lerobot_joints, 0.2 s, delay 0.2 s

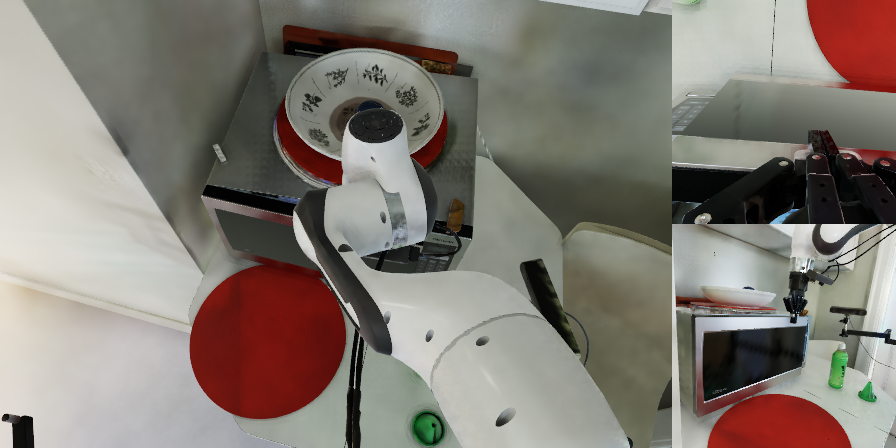R joints -64 26 60 -106 -28 120 25, 618 -114 289, 4 -2 -100, 31 95 0, 0. Camera 226 -11 1039, 50 -6 -86, -13 -99 0
{"j1.pos": -63.8, "j2.pos": 26.0, "j3.pos": 60.3, "j4.pos": -106.4, "j5.pos": -28.1, "j6.pos": 119.8, "j7.pos": 24.7, "grip.pos": 0}

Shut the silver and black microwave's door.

{"j1.pos": -56.1, "j2.pos": 34.4, "j3.pos": 55.9, "j4.pos": -95.1, "j5.pos": -31.5, "j6.pos": 112.8, "j7.pos": 25.2, "grip.pos": 0}
